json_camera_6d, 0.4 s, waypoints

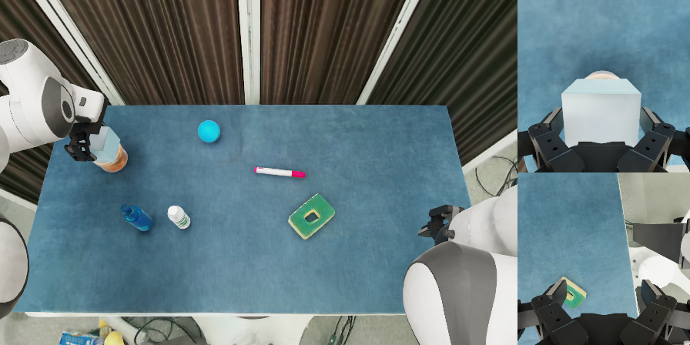R 277 147 560, -1 38 92, -19 91 -38, 85. L -416 -78 866, 2 38 92, -8 92 -38, 85. Camera 877, -2 -38 -93
{"right": {"position": [0.277, 0.147, 0.560], "rotation": [0.982, 0.176, -0.067, -0.188, 0.906, -0.378], "gripper": 0.085}, "left": {"position": [-0.416, -0.078, 0.866], "rotation": [0.997, 0.064, -0.045, -0.076, 0.921, -0.382], "gripper": 0.085}}

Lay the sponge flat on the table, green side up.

{"right": {"position": [0.277, 0.147, 0.560], "rotation": [0.982, 0.176, -0.067, -0.188, 0.906, -0.378], "gripper": 0.085}, "left": {"position": [-0.418, -0.105, 0.802], "rotation": [0.997, 0.066, -0.043, -0.077, 0.921, -0.383], "gripper": 0.085}}
